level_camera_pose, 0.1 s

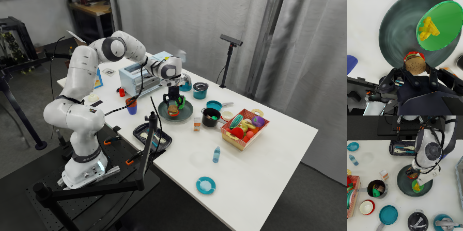R -3 907 1097, -4 96 -28, 98 -2 -21, 64. Camera 977, 0 66 75, 100 0 0
R499727524496596472598498479064

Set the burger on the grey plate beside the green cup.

R500731528495597476598500478024
